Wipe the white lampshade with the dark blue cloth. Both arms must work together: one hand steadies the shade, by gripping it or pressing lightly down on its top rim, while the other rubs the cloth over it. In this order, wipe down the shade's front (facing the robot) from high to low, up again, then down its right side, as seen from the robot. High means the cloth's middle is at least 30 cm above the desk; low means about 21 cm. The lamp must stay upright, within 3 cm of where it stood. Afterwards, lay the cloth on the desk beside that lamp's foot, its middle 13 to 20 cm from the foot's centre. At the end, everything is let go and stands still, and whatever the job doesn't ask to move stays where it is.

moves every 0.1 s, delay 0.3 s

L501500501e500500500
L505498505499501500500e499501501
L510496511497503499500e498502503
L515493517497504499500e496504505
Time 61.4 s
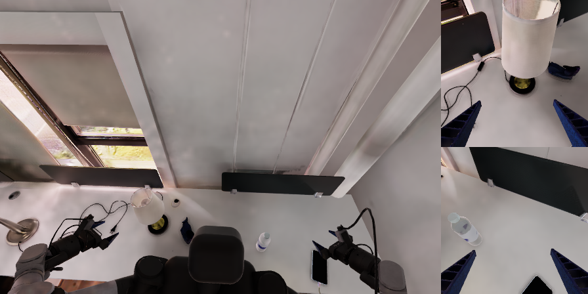C547 R617739328464558573590501544104e598675233 L363738339543558569585500447104e375660255

L517490521497505501500e496504505
L517487524497505502500e496504506
L517484528497504503500e495504507
L515481529498502504500e496504507
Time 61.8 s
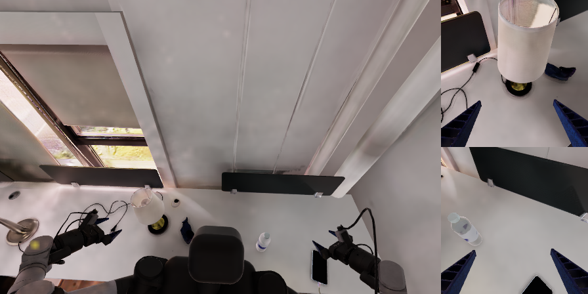C547 R617739328464558573590501544104e598675233 L368736344546562563582496443104e374661256

L514476531500501505500e496504506
L512474531501500506500e496504506
L511471531503499506500e497503506
L509469529504498505500e497502506
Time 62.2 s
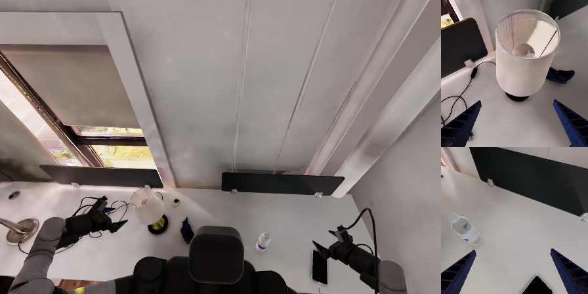C547 R617739328464558573590501544104e598675233 L374730355544567559581498442104e373663259

L508470525504498505500e498502505
L506473522505498504500e498502504
L505478516504498503500e499501503
L503487509503499502500e499501502
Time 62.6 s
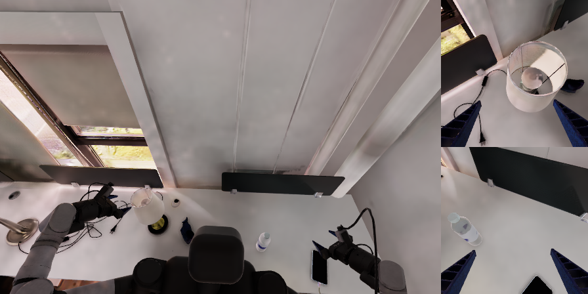C547 R617739328464558573590501544104e598675233 L377718367537569563583506445104e372664261

L503494504e500501501
L501499501
hold
hold
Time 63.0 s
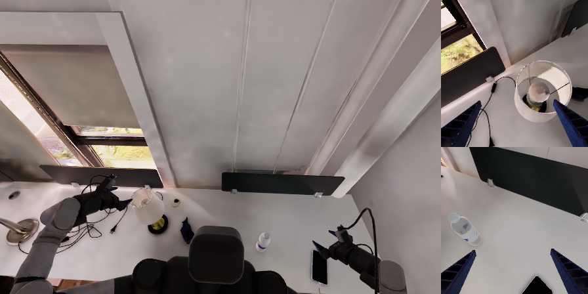C547 R617739328464558573590501544104e598675233 L379712371534566567584511447104e371664262

hold
Re500501500
R498502500500500501500e500502499
R496504500500501503500e501505499
R494506500500501504500e501508498
R492507501499501505500e502512497
R489509502499501506500e503515497
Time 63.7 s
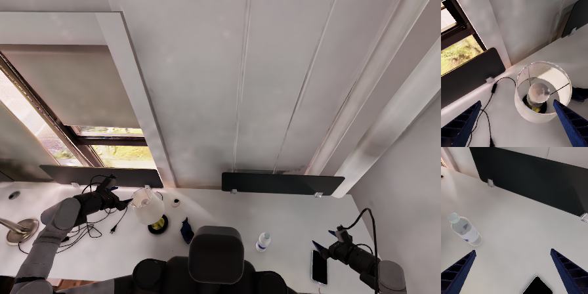C547 R616739328463557573590503544104e598676232 L379712371534566567584511446104e371664262

R486510504500500507500e503517498
R484512504500500509500e503519499
R480513506499500510500e504522499
R477514507499500510500e504525500
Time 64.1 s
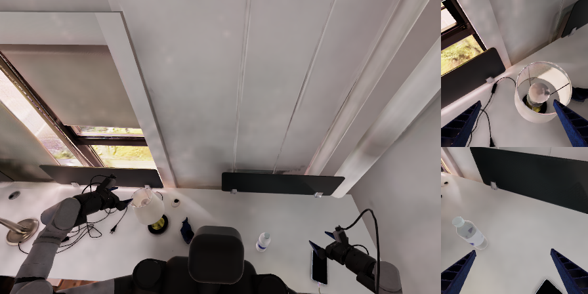C547 R612743329459555573590510542104e599682231 L379712371534566567584511446104e371664262

R472514510499499511500e504527502
R469515512498498512500e504529505
R464514515498497513500e505531508
R460514516498496513500e504533511
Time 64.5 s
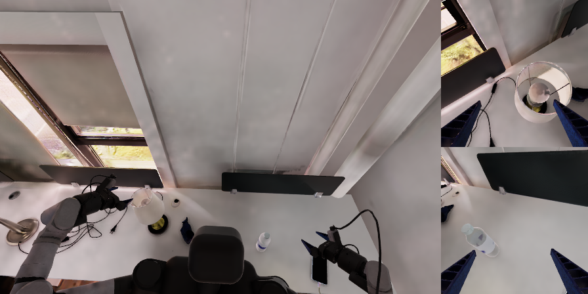C547 R603749332452550572588524542104e601691232 L379712371534566567584511447104e371664262

R455513518498495513500e504534514
R451511520498493513500e504534518
R446508520497492513500e503534523
R442505521497490512500e502534526
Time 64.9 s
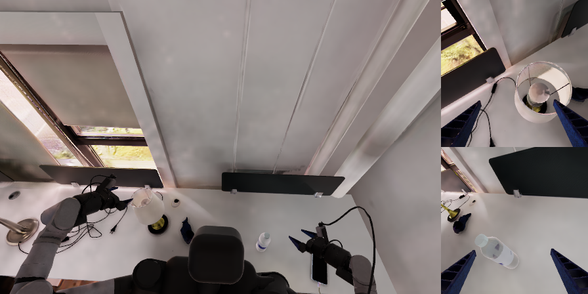C547 R590754337442543569581539544104e602702235 L379712371534566567584511447104e371664262

R438502520497489511500e501533531
R435499519497488510500e500530535
R432497517496486508500e498528539
R430494514496485506500e497525543
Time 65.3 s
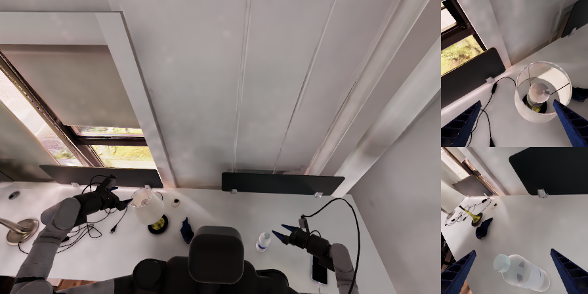C547 R565758347426534558565557551104e603717247 L379712371534566567584511447104e371664262

R429490511497484504500e495521546
R429489507497483502500e493517549
R430487503498483500500e491513551
R432487498498483498500e489508551
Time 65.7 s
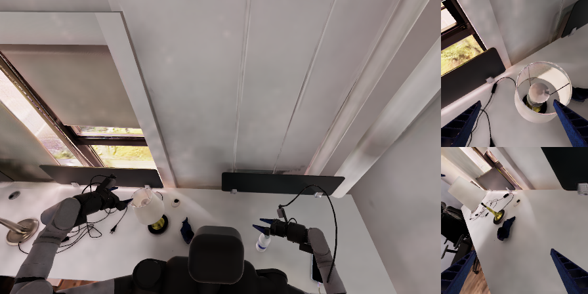C547 R537756353413530539548566558104e602727263 L379712371534566567584511447104e371664262

R434487494499483496500e487503552
R438488491500483494500e485498552
R442489487501484492500e484493551
R448491485502485490500e482488549
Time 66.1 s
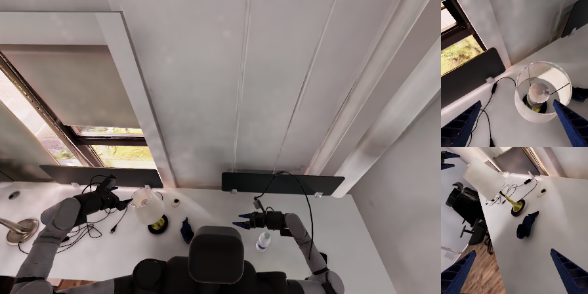C547 R513752354407532520537567564104e599731281 L379712371534566567584511447104e371664262

R453493484503486489500e481484547
R459496484504488487500e480480544
R464499484506489486500e479476541
R469500484507490486500e478474537
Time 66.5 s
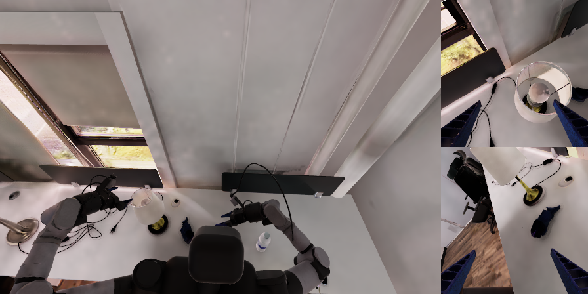C547 R491748349410544501531563571104e592728301 L379712371534566567584511447104e371664262

R475502486507491486500e477472534
R480503489508493486500e477470530
R484504492509495485500e478468526
R488504494510495486500e478468522
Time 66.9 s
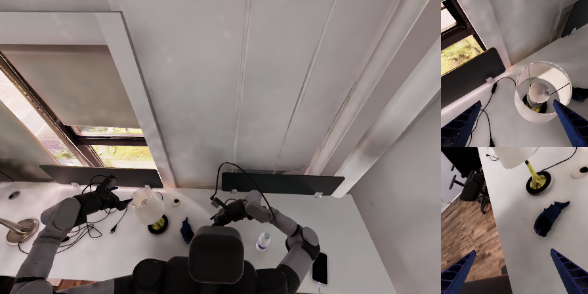C547 R476748343422563492532549581104e583717319 L379712371534566567584511447104e371664262

R491504497511496487500e479469518
R494505500510497488500e480470514
R496504501510498489500e482471511
R499503503510499490500e483473508
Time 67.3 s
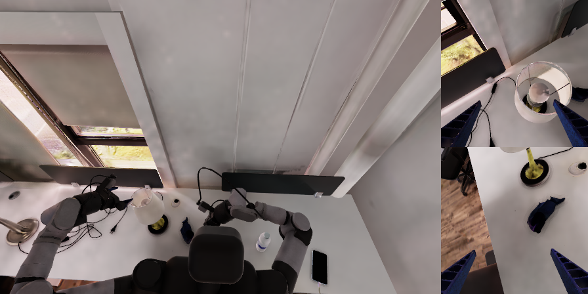C547 R471750341437578498536531588104e574705328 L379712371534566567584511447104e371664262

R500502503510499491500e485475506
R501501505509500492500e486478505
R501500505507500494500e488481503
R501500505506500495500e490484502
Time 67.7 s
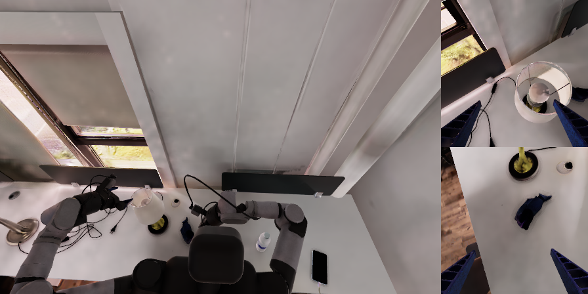C547 R470751342449585508538514592104e567694332 L379712371534566567584511447104e371664262

R501500504505500496500e492487501
R501500503504500497500e494491501
R501500502503500498500e496495501
Re498498500
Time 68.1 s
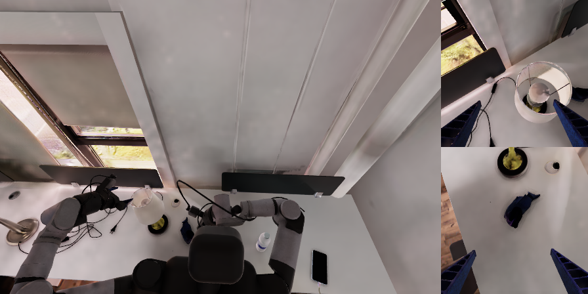C547 R470751344455588516539503592104e563687333 L379712371534566567584511447104e371664262

hold
hold
hold
hold
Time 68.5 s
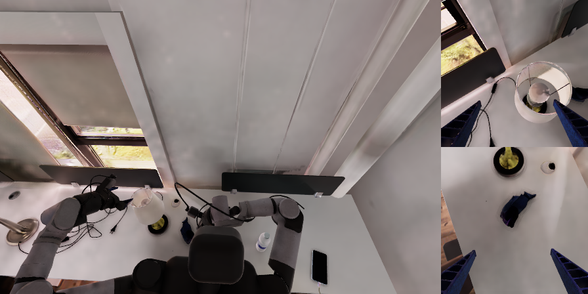C547 R470751345457588518539500592104e562686334 L379712371534566567584511447104e371664262

R499502501e499502501
R496508505500501501500e499509501
R494516509500503503500e499518502
R491524512500505504500e499526502
R489531513500506505500e497533502
R487536513499506506500e497540500
R487541512499507506500e497545497
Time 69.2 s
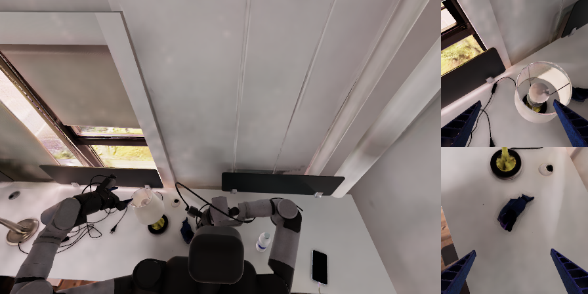C547 R468756349454586521542500591104e561693334 L379712371534566567584511447104e371664262

R486544510500508507500e496548493
R485545505500507507500e496549489
R486545501500507507500e495550485
R486543498500507507500e495548482
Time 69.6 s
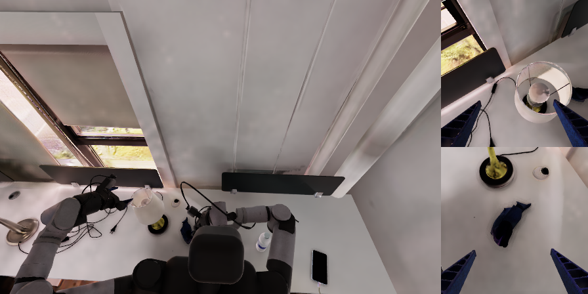C547 R462772355449581527550503586104e560709333 L379712371534566567584511447104e371664262

R487541494500507506500e494545479
R487537492500507506500e494541477
R488532489500506506500e495537476
R490526489500505505500e495530477
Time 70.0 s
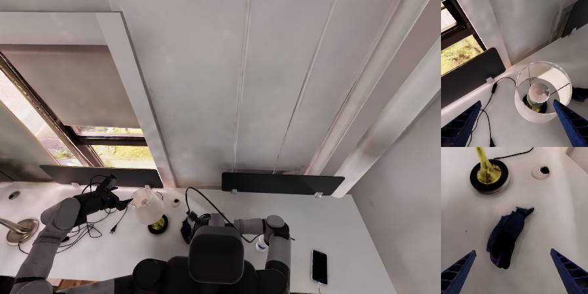C547 R455788355444575535558506581104e557728326 L379712371534566567584511447104e371664262

R492521490500504504500e496524481
R494515492500503503500e497517485
R497509494e498510491
R499504497e499504496
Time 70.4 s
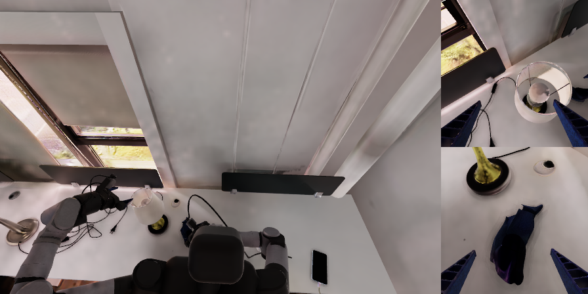C547 R450799352441570540563509577104e555740319 L379712371534566567584511447104e371664262

hold
hold
hold
hold
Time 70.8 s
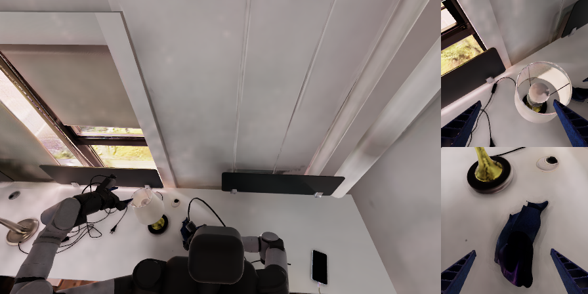C547 R450801350441570540564511576104e554744315 L379712371534566567584511447104e371664262

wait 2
R499504502 L501505503500500500476
R498508502 L502510505499500500476
R498511502 L504514506499500500486
R498511501e496510490 L503514506
R499509501e497510490 L503513504
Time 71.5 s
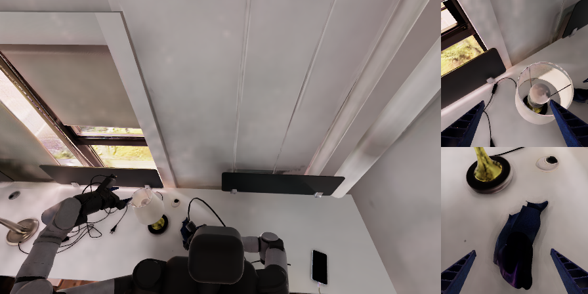C547 R449802351441569541564510576104e554745315 L379714372534567567584511447082e371665263

R498508502 L503512504499500500471e496508504
R497509503 L503513505499500500471e495509505
R497510503 L505512507500501499482
R498510501 L504512506
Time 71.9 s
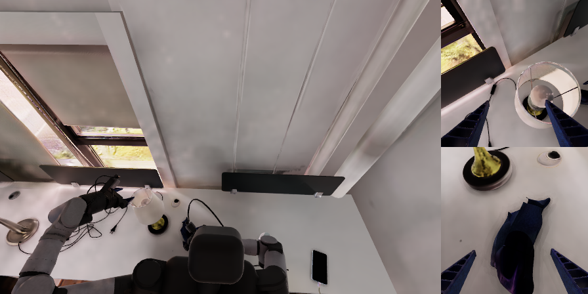C547 R448806351441570540564510576104e552747312 L379719375533567567584511447069e370666265

R498509501 L503510506
R498509501 L503509505
R499508501 L503509504
R499507500 L503509503
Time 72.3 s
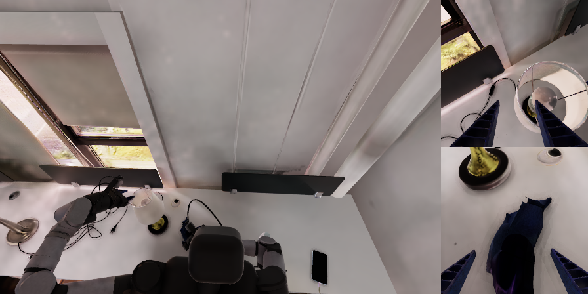C547 R447809352441569541564511576104e551748312 L381723377534567566584511447052e369668267

R499504500 L502506501
R499504500 L501506502500500500488
R499504500 L501506503500500500488
R499505500 L503506503499500500493
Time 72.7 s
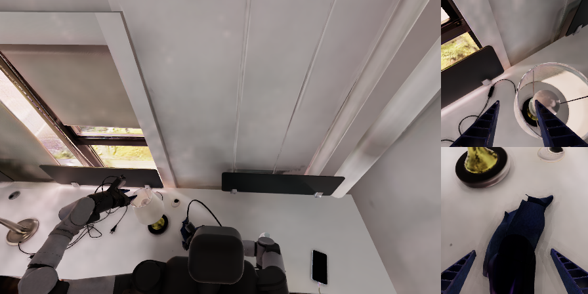C547 R447812353441570541564510576104e550749311 L382726379534567566584510447052e368668269

R499505500 L502505503
R499505500 L502504503
R499504500 L501504502
R499503500 L501505502
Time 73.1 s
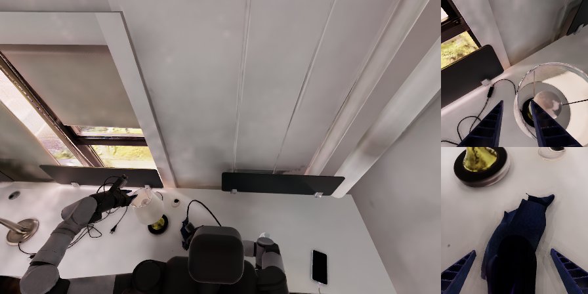C547 R446813353441569541564511576104e549749311 L383728380534567566584510447041e368669271

R499503500 L501505502
R499503500 L501504501
R500503500 L501503501
R500503499 L501504501
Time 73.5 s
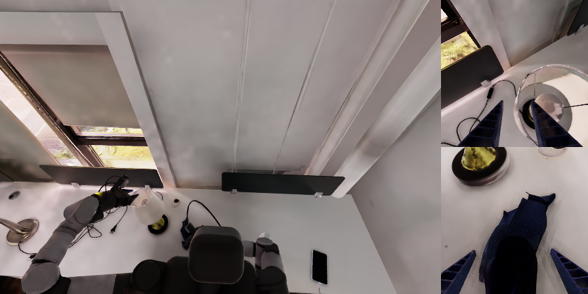C547 R446815354441569541564511576104e548749311 L384729382534567566584510447041e368669272

R499503499 L501504502
R499503499 L501504501
R499503500 L501504502
R500503500 L501504501
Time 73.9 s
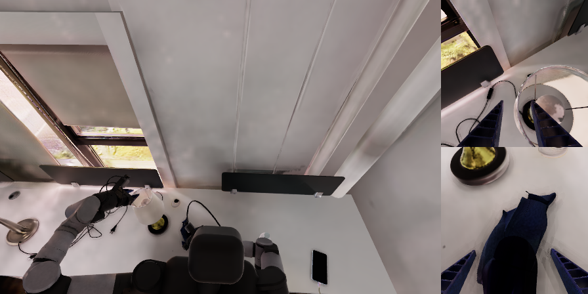C547 R445816354441569541564511576104e548749311 L384730382534567566584510447041e368669273

R500502500500500500460 L500503500500500500460
R500502500500500500460 L500502499500500500460
R500501499500500500460 L500501499500500500474
R500500499500500500460 L500500500500500500493
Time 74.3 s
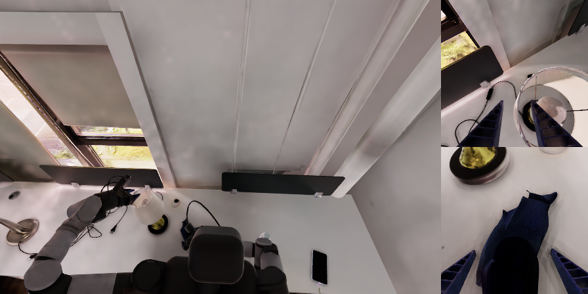C547 R445816354441569541564511576091e547749311 L384731383534567567584511447026e368669273

R500500499500500500460 L500500499500500500494
R500501499499500500460 L500500499500500500494
R500501499499500500460
R500501500500500500460
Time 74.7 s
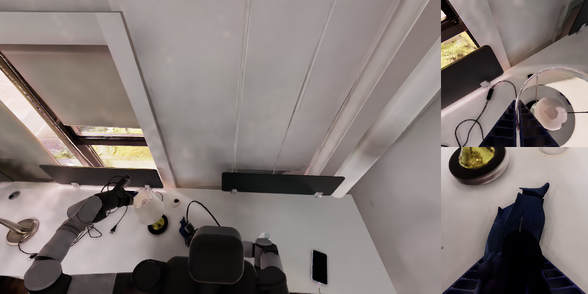C547 R445816354441569541564510576057e547749310 L384731383534567567584511447006e368669273

R501500500 L500502499
L501503499
L501503499
L500503499
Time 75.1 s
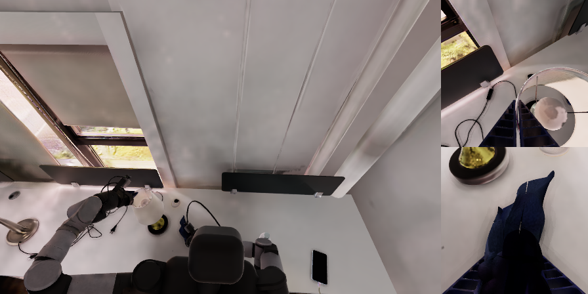C547 R445816354440569541564511576056e547749310 L384731383534566567584511447006e368669273

L500503499
L500502499
L500502499
L500502499
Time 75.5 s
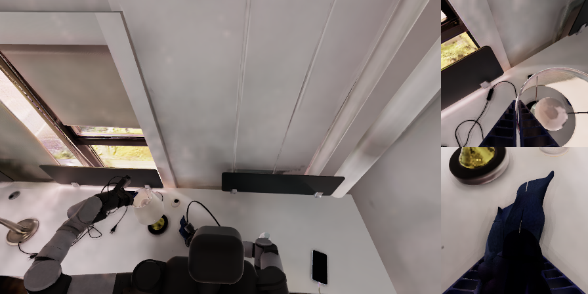C547 R445816354440569541564511576056e547749311 L384731383534566567584511447006e368669273

L500502499
L500502499
L500502499
L500502499
L500502499
R499486498501499500490 L500502499
R498472495502498500490 L500502499
R494457492507493500490 L500502499
R493452489511489500490 L500502499
R492457487513486500490 L500502499
R493465486514486500490 L500502499
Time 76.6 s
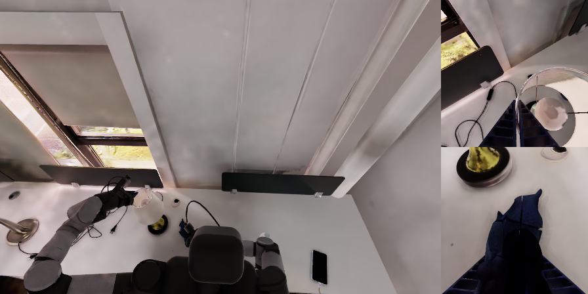C547 R445808351440569541561507579056e550747312 L384731383534566567584511447006e368669273

R494469486514487499490 L500502499
R494470485513487499490 L500502499
R494469486514486500490 L500502499
R494469487514486500490 L500502499
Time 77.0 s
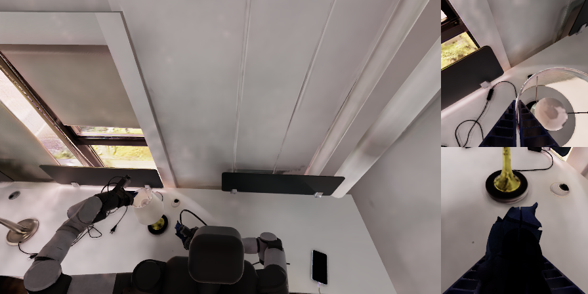C547 R443793346433562541546491589056e553743316 L384731383534566567584511447006e368669273

R494469486513486499490 L500502499
R494469486514487499490 L500502499
R493470487514487499490 L500502499
R491470487513486500490 L500502499
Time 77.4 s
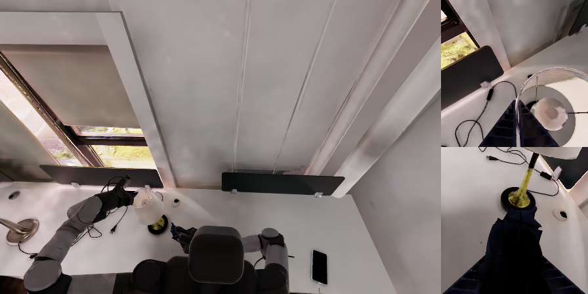C547 R441781341426555538527473592056e556738320 L384731383534566567584511447006e368669273

R487471492513486500490 L500502499
R483473495514486499490e493486511 L500502499
R478474500514487499490e488486511 L500502499
R473473504513487500490 L500502499
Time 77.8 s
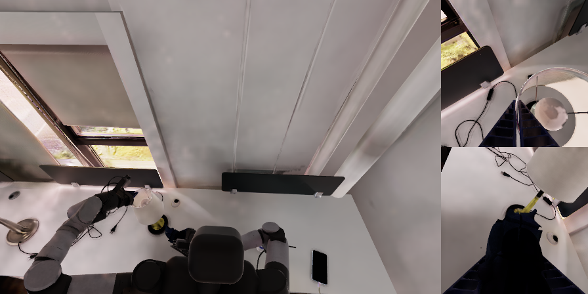C547 R438770336420550533509455589056e555732325 L384731383534566567584511447006e368669273

R470474509514487500490 L500502499
R468475511514487500490 L500502499
R467476511514487500490 L500502499
R467476511514488499490 L500502499
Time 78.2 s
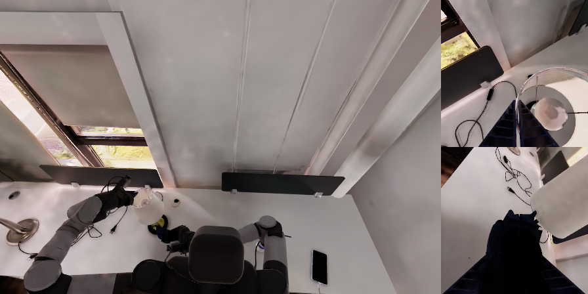C547 R428760337415545526492439579056e550724330 L384731383534566567584511447006e368669273

R468477511514488499490 L500502499
R468477511514487499490 L500502499
R468478511514487499490 L500502499
R467477511514487499490 L500502499
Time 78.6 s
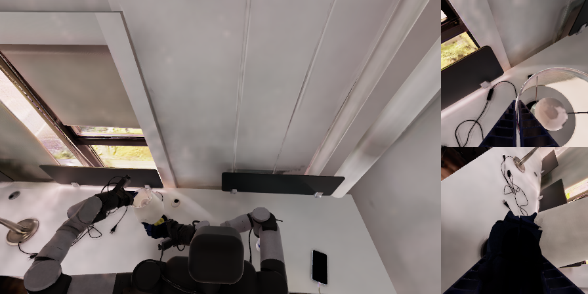C547 R415751340411542518478426563055e541711335 L384731383534566567584511447006e368669273

R472480510513489499490 L500502499
R476482510512491500490 L500502499
R487491505506495500490 L500502499
R496497503 L500502499
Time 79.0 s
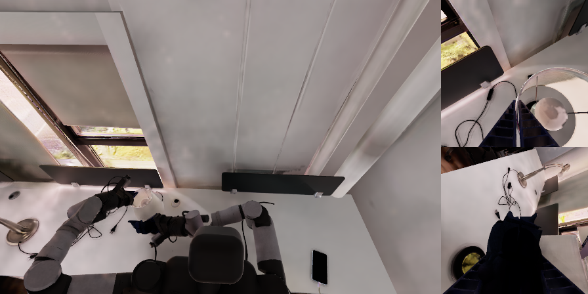C547 R403744343409541510467417546055e532699337 L384731383534566567584511447006e368669273

L500502499
R499498499 L500502499
R499498499 L500502499
R499498499 L500502499
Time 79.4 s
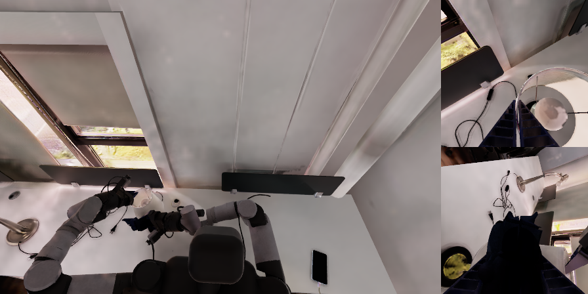C547 R399741346409541508465415538055e527692336 L384731383534566567584511447006e368669273

L500502499
L500502499
R499499501 L500502499
R498500503 L500502499
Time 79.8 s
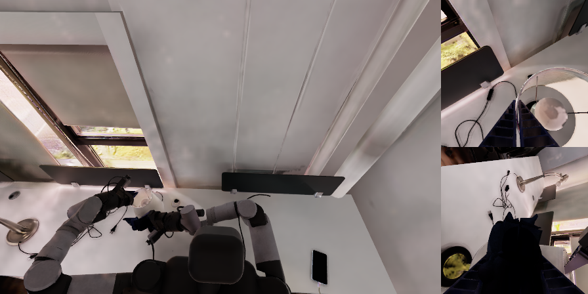C547 R399741346409541508465414538055e527692336 L384731383534566567584511447006e368669273

R499500504 L500502499
R499501504 L500502499
R499501504 L500502499
R500501505 L500502499
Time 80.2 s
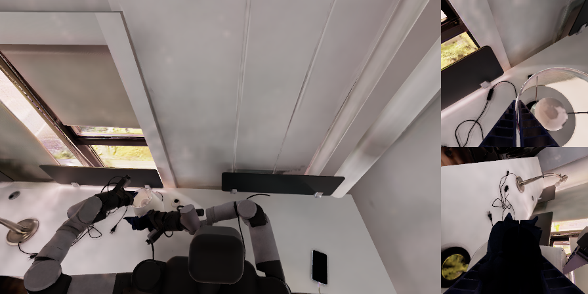C547 R398740346409541507465414538055e527692336 L384731383534566567584511447006e368669273

R500501504 L500502499
R499501504 L500502499
R499501504 L500502499
R499501504 L500502499
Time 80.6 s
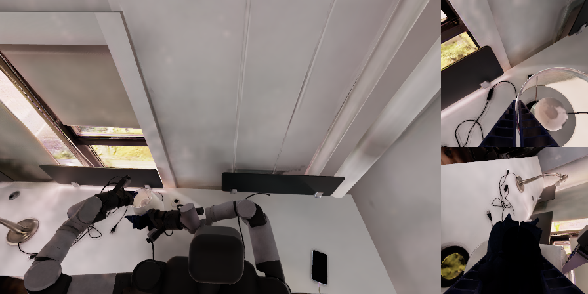C547 R398740348409541507465414537055e526691335 L384731383534566567584511447006e368669273

R499501504 L500502499
R500501505 L500502499
R500501505 L500502499
R500501505 L500502499
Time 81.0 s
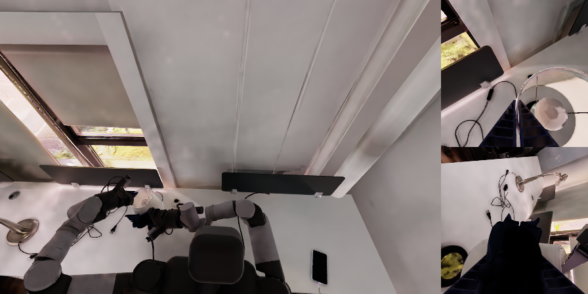C547 R398740349409541507465414538055e525690335 L384731383534566567584511447006e368669273

R499501504 L500502499
R499501504 L500502499
R499501504 L500502499
R500500505 L500502499
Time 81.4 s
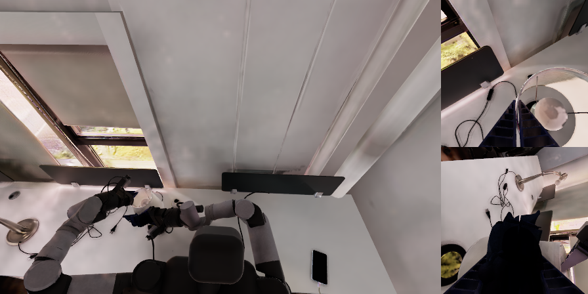C547 R397740351409541507465414538055e525689335 L384731383534566567584511447006e368669273

R500500505 L500502499
R500501506 L500502499
R499501506 L500502499
R500501507 L500502499
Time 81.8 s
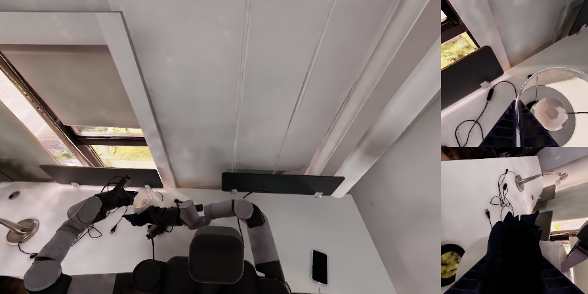C547 R397740351409541507465414537055e524689335 L384731383534566567584511447006e368669273

R500500500 L500502499
R500500500500500500490 L500502499
L500502499
R501501502 L500502499
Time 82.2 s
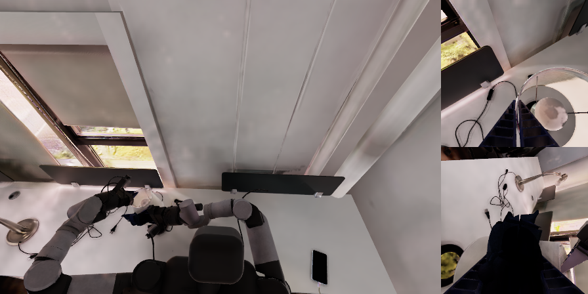C547 R397740352409541507464414537055e523688334 L384731383534566567584511447006e368669273

L500502499
R500507501 L500502499
R500512501 L500502499
R501515501 L501502499
